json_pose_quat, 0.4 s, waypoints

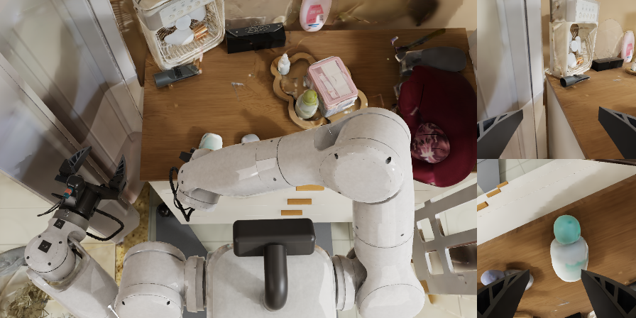R 294 102 85, 42 -4 -91, 36 92 13, 55. L 295 359 117, 93 -27 -26, -28 -96 2, 90. Camera -16 60 1083, 29 -1 -96, -2 -100 1
{"right": {"position": [0.294, 0.102, 0.085], "rotation": [0.214, 0.194, 0.957, 0.025], "gripper": 0.055}, "left": {"position": [0.295, 0.359, 0.117], "rotation": [0.092, 0.785, -0.105, 0.603], "gripper": 0.090}}

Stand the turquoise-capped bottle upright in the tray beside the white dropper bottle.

{"right": {"position": [0.273, 0.133, 0.081], "rotation": [0.257, 0.117, 0.959, 0.008], "gripper": 0.056}}
